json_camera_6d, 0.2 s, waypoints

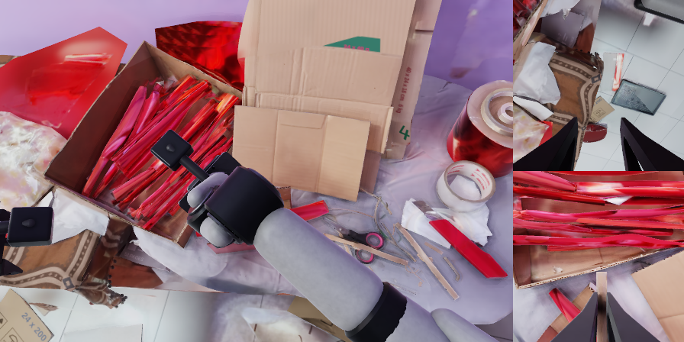R -80 29 600, -29 -1 96, 64 -74 19, 7. L -335 119 498, 10 43 90, 16 88 -44, 35. Camera 664, -10 -43 -90
{"right": {"position": [-0.080, 0.029, 0.600], "rotation": [-0.709, -0.668, -0.225, 0.641, -0.744, 0.188], "gripper": 0.007}, "left": {"position": [-0.335, 0.119, 0.498], "rotation": [0.981, -0.191, -0.023, 0.162, 0.883, -0.441], "gripper": 0.035}}

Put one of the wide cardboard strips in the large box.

{"right": {"position": [-0.114, 0.023, 0.602], "rotation": [-0.720, -0.645, -0.258, 0.613, -0.764, 0.199], "gripper": 0.000}, "left": {"position": [-0.335, 0.119, 0.498], "rotation": [0.981, -0.192, -0.021, 0.163, 0.882, -0.441], "gripper": 0.036}}
